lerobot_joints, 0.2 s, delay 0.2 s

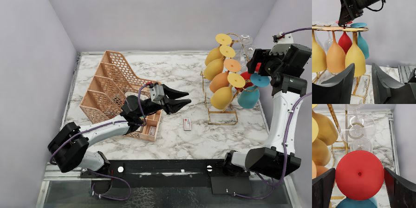R joints -21 73 86 -38 -17 -9, 361 -392 358, 91 -2 -41, -2 -100 1, 76. L joints -51 80 43 61 27 -12, 206 -73 347, 17 -92 37, -98 -18 1, 28. Camera -167 46 973, 48 0 -88, -1 -100 0
{"right_j1.pos": -20.9, "right_j2.pos": 73.0, "right_j3.pos": 86.1, "right_j4.pos": -38.0, "right_j5.pos": -17.2, "right_j6.pos": -9.4, "right_grip.pos": 86, "left_j1.pos": -50.9, "left_j2.pos": 79.5, "left_j3.pos": 43.0, "left_j4.pos": 61.1, "left_j5.pos": 27.0, "left_j6.pos": -12.3, "left_grip.pos": 32}

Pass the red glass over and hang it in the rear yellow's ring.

{"right_j1.pos": -18.5, "right_j2.pos": 71.8, "right_j3.pos": 83.3, "right_j4.pos": -35.3, "right_j5.pos": -14.7, "right_j6.pos": -7.9, "right_grip.pos": 40, "left_j1.pos": -50.9, "left_j2.pos": 79.5, "left_j3.pos": 43.0, "left_j4.pos": 61.1, "left_j5.pos": 27.0, "left_j6.pos": -12.3, "left_grip.pos": 33}
